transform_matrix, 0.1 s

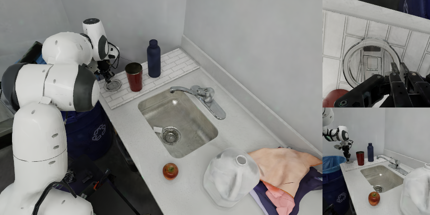R 507 452 56, 0 0 -100, 1 100 0, 9. Camera 119 -313 874, 44 42 -79, 69 -72 0
matrix: -1.000 0.008 -0.001 0.507 0.008 1.000 -0.002 0.452 0.001 -0.002 -1.000 0.056; gripper: 0.009

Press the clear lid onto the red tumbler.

matrix: -1.000 0.008 -0.001 0.507 0.008 1.000 -0.001 0.453 0.001 -0.001 -1.000 0.084; gripper: 0.000
